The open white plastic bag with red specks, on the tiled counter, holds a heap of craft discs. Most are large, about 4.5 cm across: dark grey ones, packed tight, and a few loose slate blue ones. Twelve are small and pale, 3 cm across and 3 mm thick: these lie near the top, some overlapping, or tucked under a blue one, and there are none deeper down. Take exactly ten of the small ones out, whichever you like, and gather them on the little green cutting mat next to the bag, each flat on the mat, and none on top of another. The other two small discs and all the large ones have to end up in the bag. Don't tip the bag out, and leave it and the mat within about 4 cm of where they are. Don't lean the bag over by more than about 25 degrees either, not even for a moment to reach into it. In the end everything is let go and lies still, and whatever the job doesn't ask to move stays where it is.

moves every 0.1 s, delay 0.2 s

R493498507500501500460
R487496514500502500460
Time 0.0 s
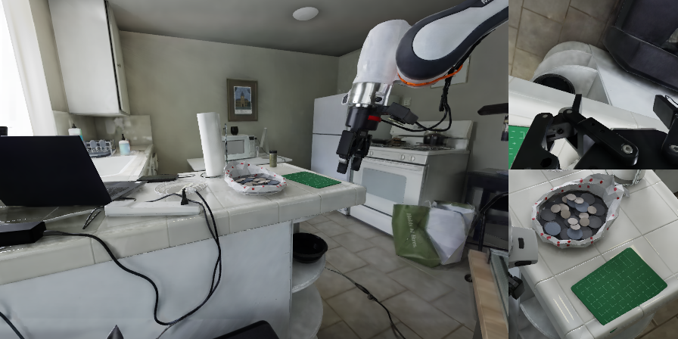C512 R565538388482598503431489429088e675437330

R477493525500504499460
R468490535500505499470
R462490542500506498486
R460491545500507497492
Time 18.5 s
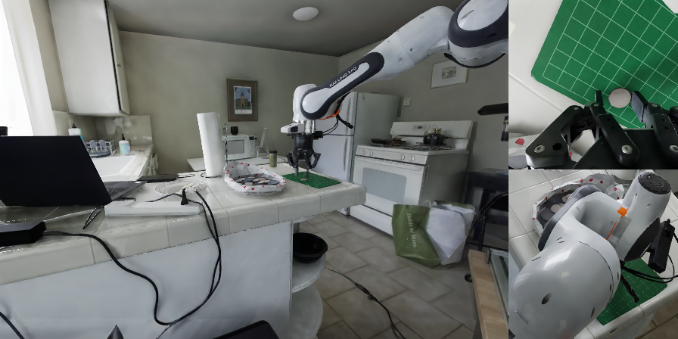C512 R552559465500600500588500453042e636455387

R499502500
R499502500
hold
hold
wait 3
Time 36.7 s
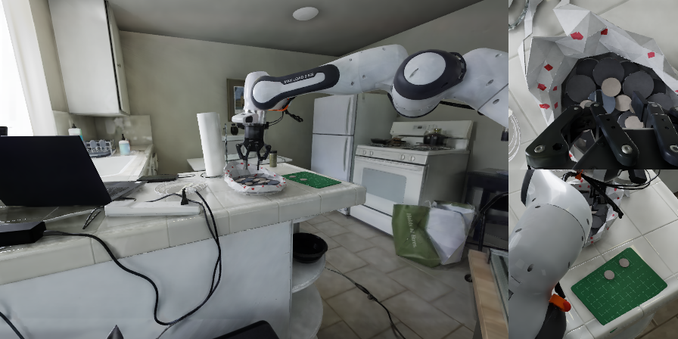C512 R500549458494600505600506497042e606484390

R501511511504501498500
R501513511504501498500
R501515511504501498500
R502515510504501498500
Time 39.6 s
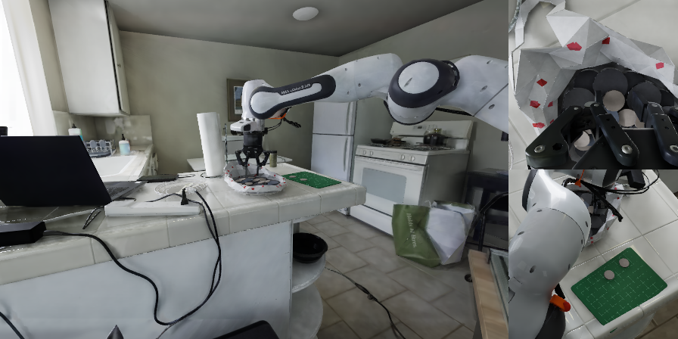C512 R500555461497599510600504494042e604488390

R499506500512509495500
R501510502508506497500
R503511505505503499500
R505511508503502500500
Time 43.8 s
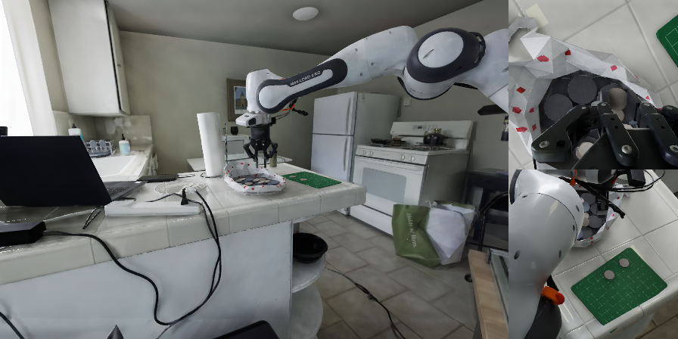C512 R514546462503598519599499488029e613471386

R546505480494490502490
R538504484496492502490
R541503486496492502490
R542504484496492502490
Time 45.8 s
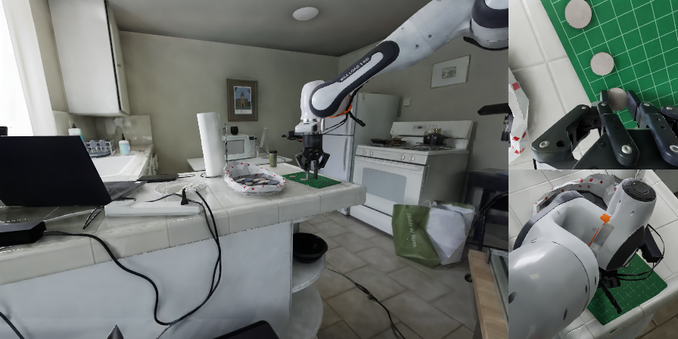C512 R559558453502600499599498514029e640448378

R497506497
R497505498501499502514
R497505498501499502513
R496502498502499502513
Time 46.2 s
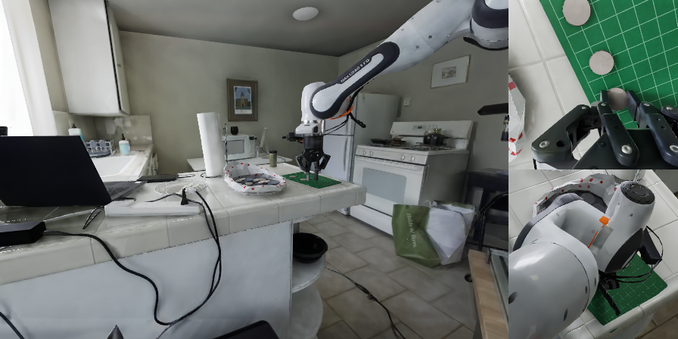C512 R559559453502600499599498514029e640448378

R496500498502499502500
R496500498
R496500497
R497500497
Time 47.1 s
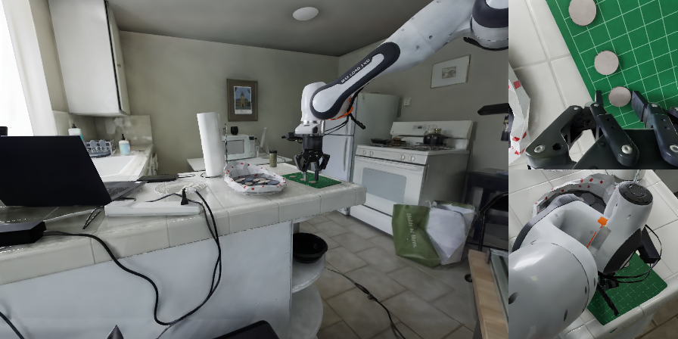C512 R558559453500600500599500515042e640448378

R502499500
hold
hold
hold
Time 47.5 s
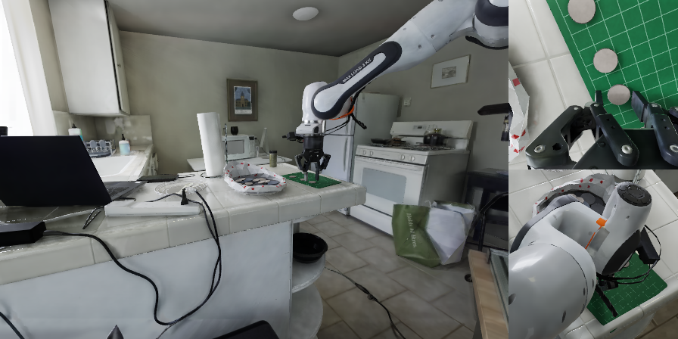C512 R558559452500600500599500515042e640447377

hold
R497490501500499500500
R493479500
R480474497500497500500
R468472494499495499500
R460475492498494499500
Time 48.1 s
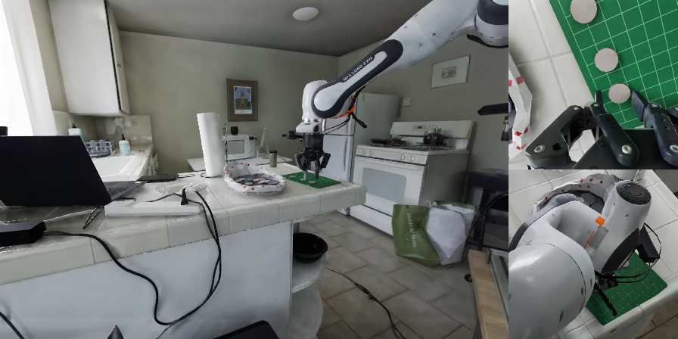C512 R557556452499600501599501515042e640447376

R453483492498493498500
R449491493498493498500
R445499495498493498500
R457505499498495498500
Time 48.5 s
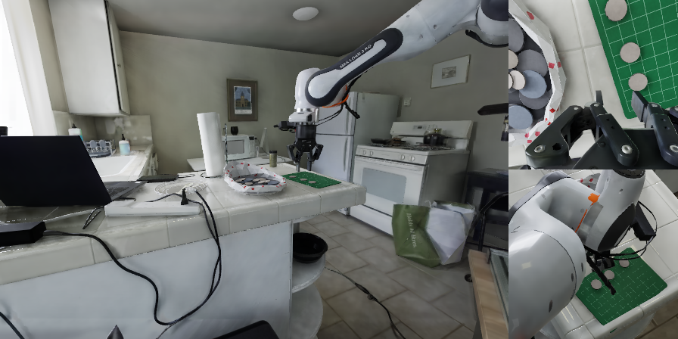C512 R546547448498600502597501522042e638447376

R457507500498496498500
R456506500498495497500
R450504498498494497500
R458504499498496497500
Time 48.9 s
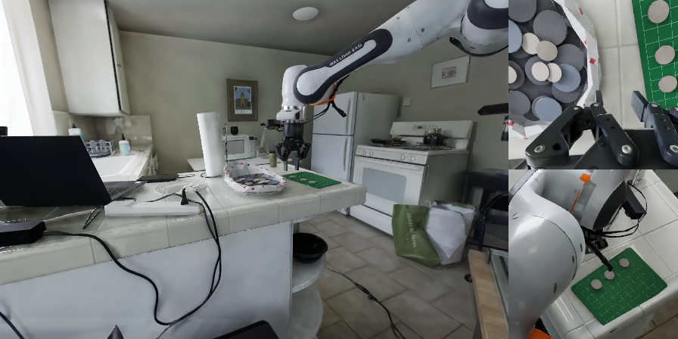C512 R535547445498600501596502529042e633451379

R456505498499496498500
R454507499499496498500
R450507497499494497500
R459507498499496497500
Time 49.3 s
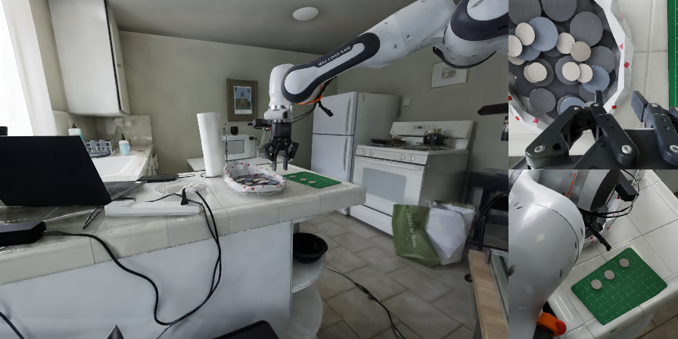C512 R524546443498600501593502536042e626457382

R456509498498496497500
R456511498499496498500
R455511499499496498500
R462511499499497498500
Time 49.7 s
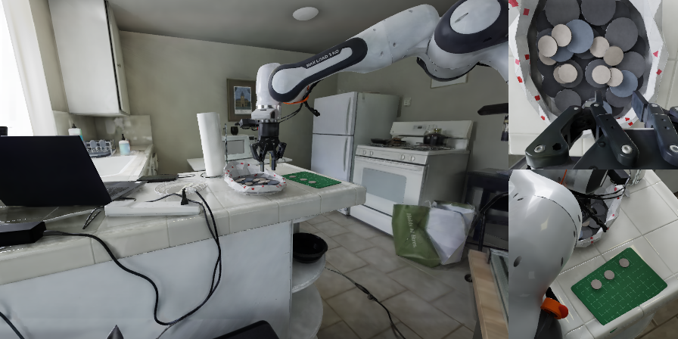C512 R512546441498600501591501541042e619463384

R467515500499497497500
R472518501499498497500
R476519502500498497500
R479519502500498497500
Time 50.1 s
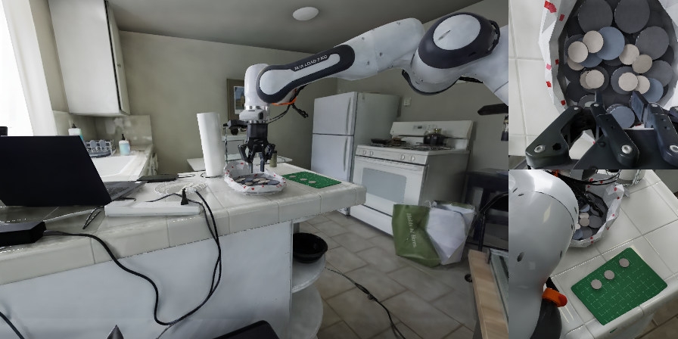C512 R503547439498600500590502544042e612470386

R483517502500498497500
R487514503500498497500
R491514503500498497500
R494515503501499497500
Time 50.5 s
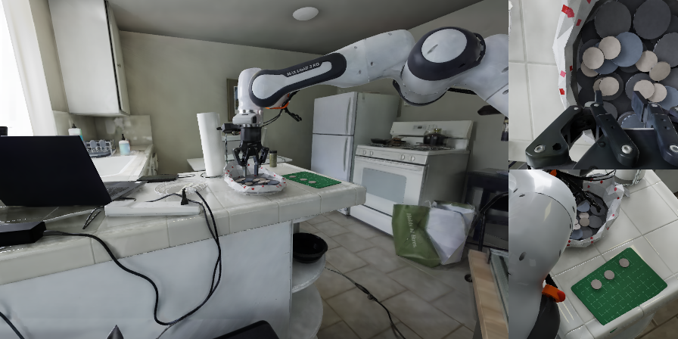C512 R498550438498600499589502545042e608476386

R496517503501499497500
R496519503501499497500
R496517502501499497500
R495515503501499497500
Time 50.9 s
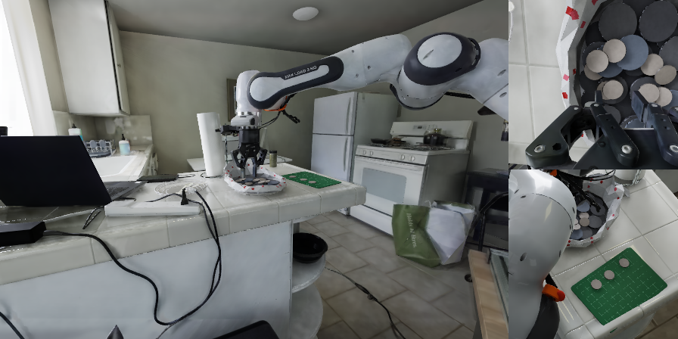C512 R498552438498600499589502545042e607478386

R495512503502499498500
R495511503
R495510503
R495510503
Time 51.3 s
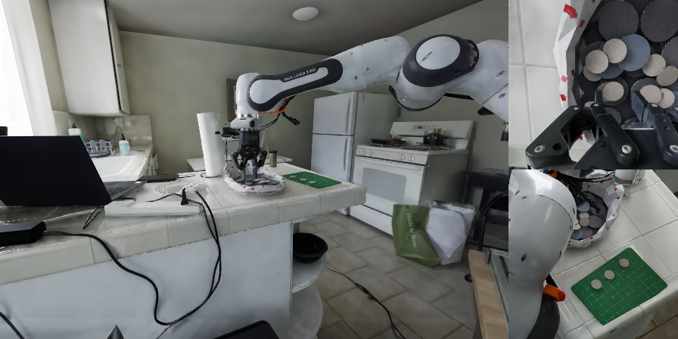C512 R498553438498600499589502545042e607479387

R495509502
R495505502
R497501503
R499497503
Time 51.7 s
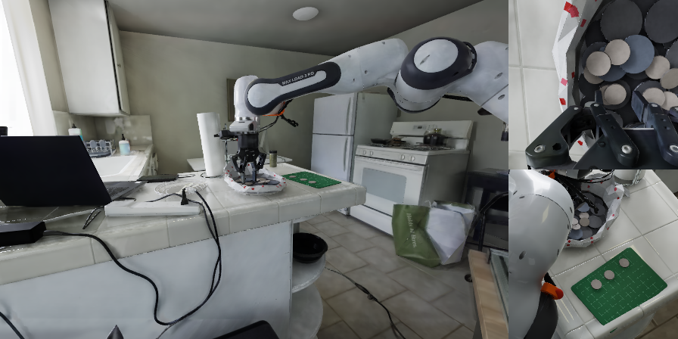C512 R497556438500600500589500546042e605480386

R501496502
R503497500
R503499499
R502500498
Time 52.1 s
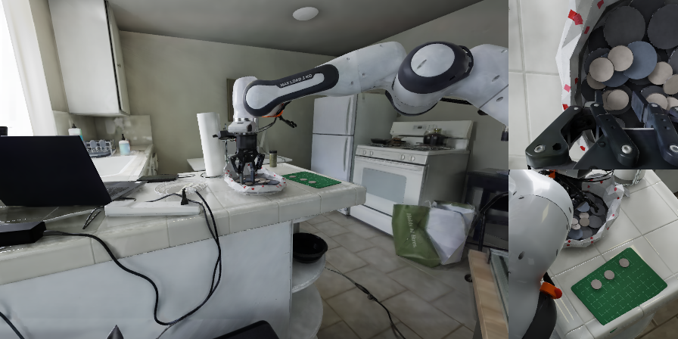C512 R496555439499600501589500546042e604482386

R502500498
R501500498
hold
hold
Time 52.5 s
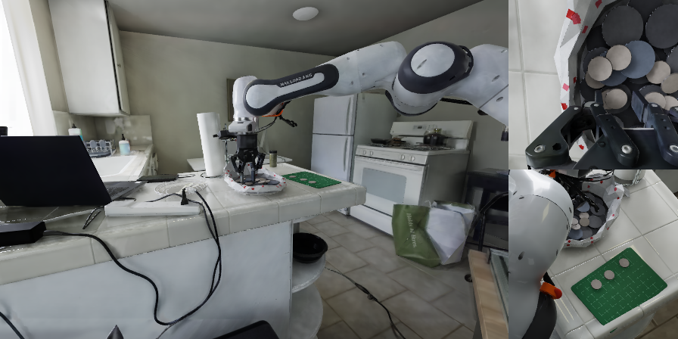C512 R496556439500600500589500546042e604482386

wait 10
R503501499
R504503498
R503506499
R502509500
R501508502
R500507503
R500506504500501501491
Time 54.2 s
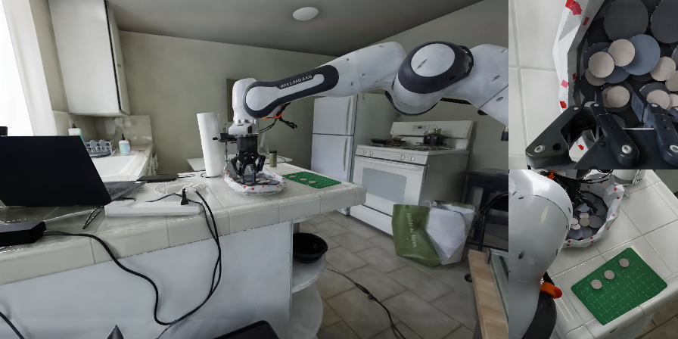C512 R497558437501600500588499547042e604482386

R500506504500501501491
R500506504500501501478
R501507505500501501486
R501507505500501501487
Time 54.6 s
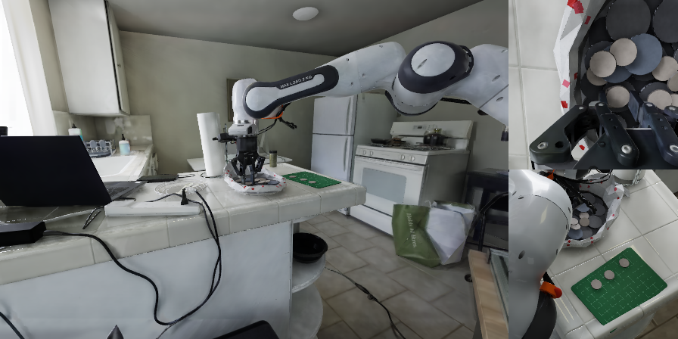C512 R497558437501600500588499547032e604482386

R501506505500501501490
R502499504500501501490
R503492502500501501490
R503485501
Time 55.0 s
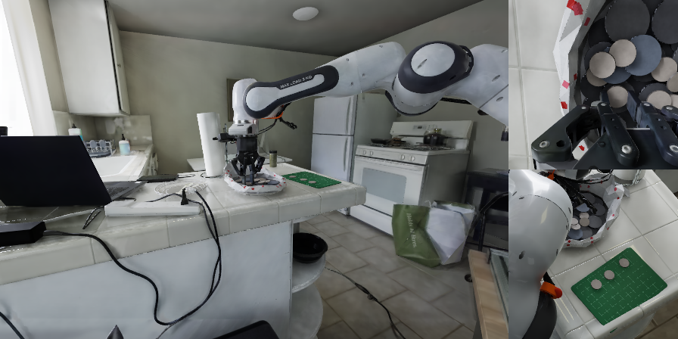C512 R497558438501600500589499546029e604481386

R502479500
R502471499
R502465497
R501470497
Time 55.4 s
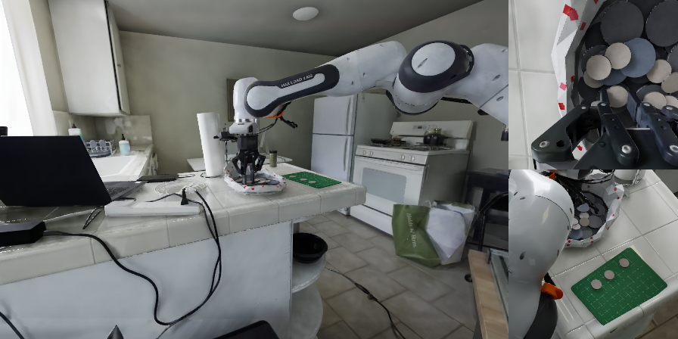C512 R497555439500600501589500546029e605481386

R500477497
R498485497
R497491497
R497492496
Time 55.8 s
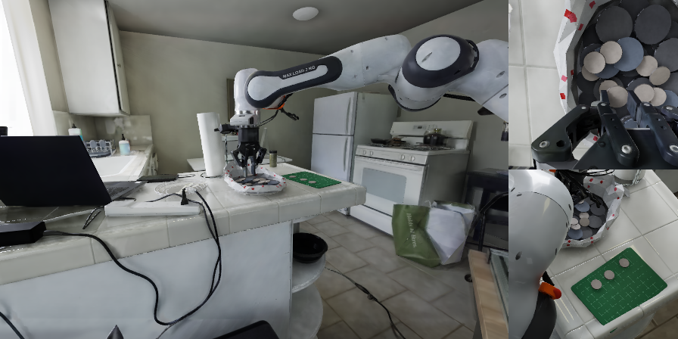C512 R498550439500600501589499546029e606479386

R497492496
R497493497
R496495497
R497498498
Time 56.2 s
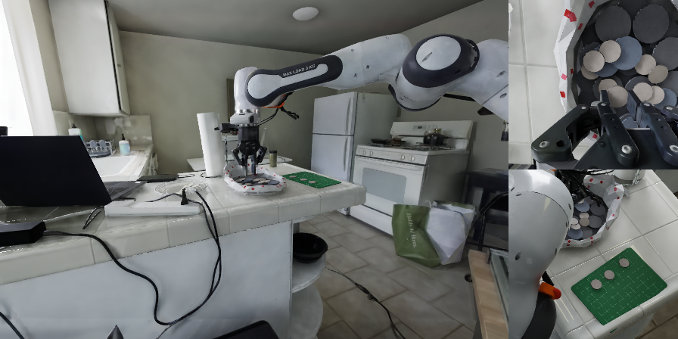C512 R498548439501600501589499546029e606479385

R497500498
R498502499
R498503500
R499503501
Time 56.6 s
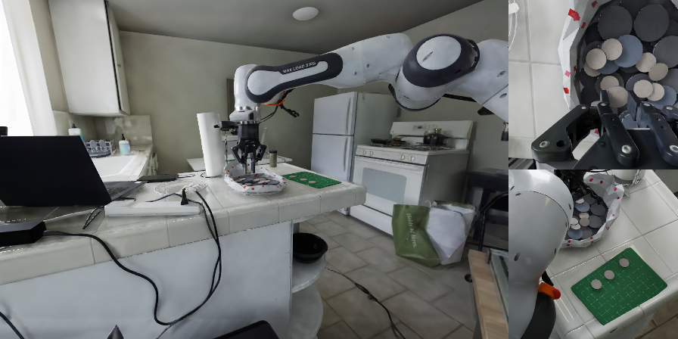C512 R498547438500600500589500546029e606479385

R499503501
R499501502
R500500501
hold
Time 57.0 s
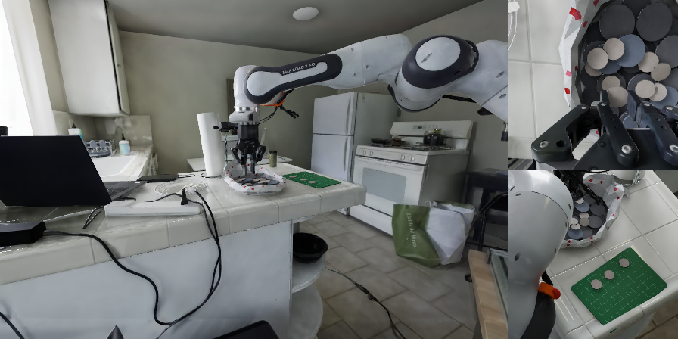C512 R497548438500600499589500546029e605479385

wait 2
R511499507
R521499513
R534498520
R544498524
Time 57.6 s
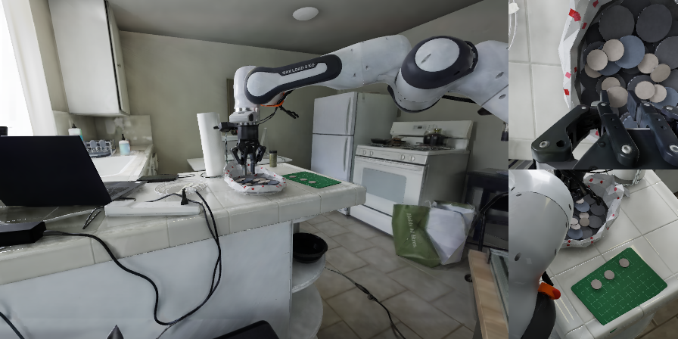C512 R498548439500600500589500546029e606479386

R551497524
R542497515
R543497512
R543499510
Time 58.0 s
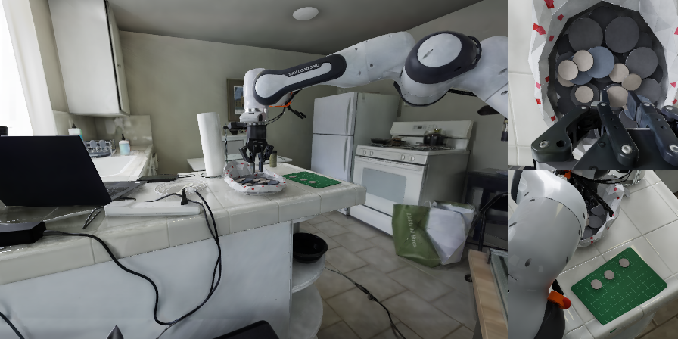C512 R508548449500600499589501545029e612475389

R547500513
R540500509
R543500511
R544500512
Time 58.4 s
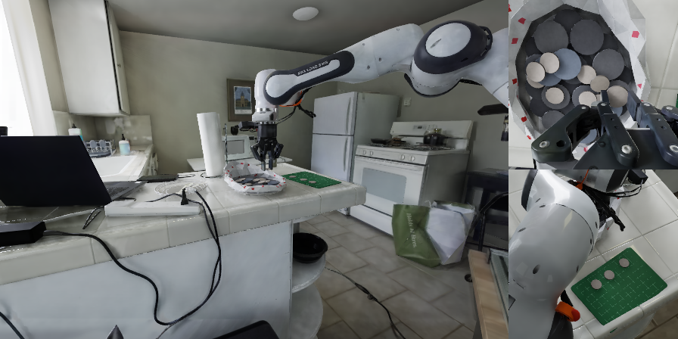C512 R518548454500600499589500546029e618469390

R548501514
R541501510
R542502511e532479500
R543503511e532480500
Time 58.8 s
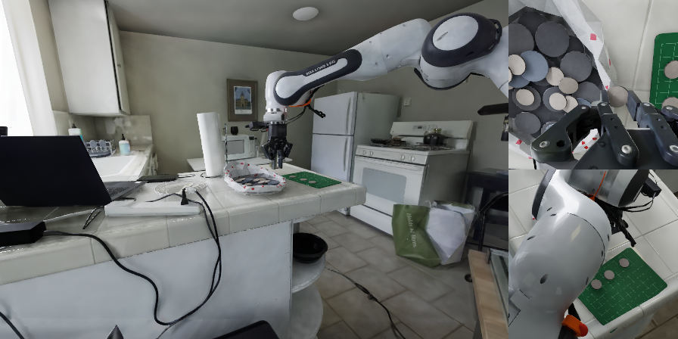C512 R528548461500600499589501546029e624465391

R547503513
R540503511
R541504511503498499490
R541505510503498499490
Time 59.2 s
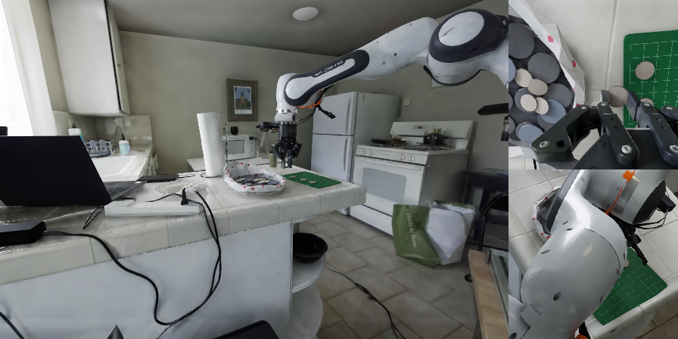C512 R539549467499600497589502545029e630463393

R541506510503498499490e529486499
R542511511503499499490e530488502
R539514510503499499490
R534515509504498498490
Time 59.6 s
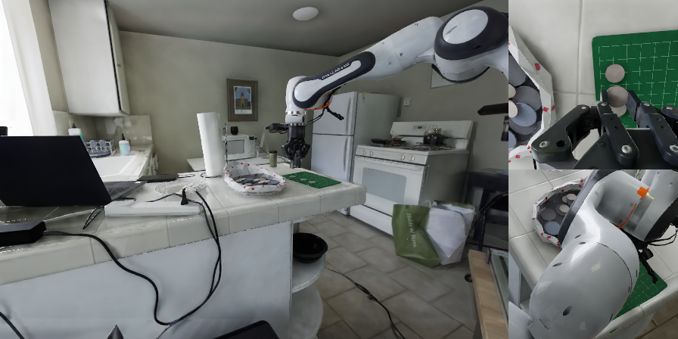C512 R548551472499600497589503545029e635461394

R525518504504498498490
R517517500504498498490
R512517497504498498490e515498504
R511514498504498498490e516499505
